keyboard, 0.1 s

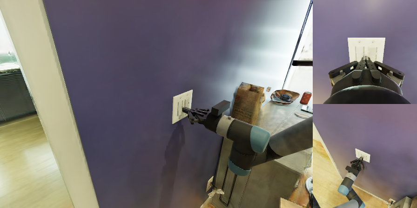R 130 329 613, -69 1 73, 73 1 69, 1. Camera 688, 0 44 90, 100 1 0

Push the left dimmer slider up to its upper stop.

> r3 x1
